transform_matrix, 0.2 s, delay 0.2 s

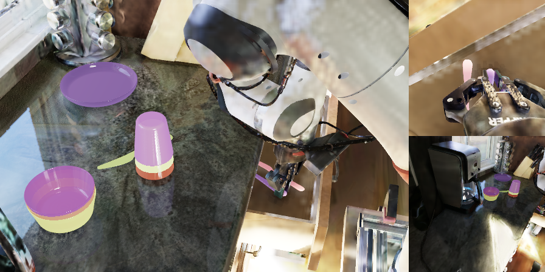R 251 -361 44, 6 0 -100, 43 90 2, 21. Camera 188 518 883, 22 -76 -62, -96 -28 0
matrix: -0.902 0.429 0.059 0.251 0.429 0.903 -0.003 -0.361 -0.054 0.023 -0.998 0.044; gripper: 0.021

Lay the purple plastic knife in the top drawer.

matrix: -0.906 0.419 0.055 0.248 0.419 0.908 -0.019 -0.368 -0.058 0.005 -0.998 0.042; gripper: 0.000
